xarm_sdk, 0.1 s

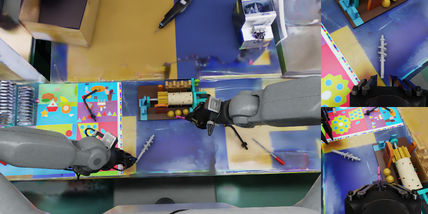R 363 -79 133, 12 47 -88, 97 -22 1, 4. L 231 125 70, 7 -34 -94, -54 -80 25, 29. Camera 136 23 1135, 26 -1 -96, -3 -100 0
right.set_servo_cartesian([363.1, -79.0, 132.9, 179.4, -28.9, 77.4])
right.set_gripper_position(40)
left.set_servo_cartesian([231.1, 125.3, 70.4, 164.9, -14.0, -30.0])
left.set_gripper_position(278)

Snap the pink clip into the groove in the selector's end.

right.set_servo_cartesian([394.9, -103.9, 139.4, 178.2, -23.9, 80.3])
right.set_gripper_position(0)
left.set_servo_cartesian([230.8, 125.4, 70.3, 164.9, -14.0, -29.9])
left.set_gripper_position(279)
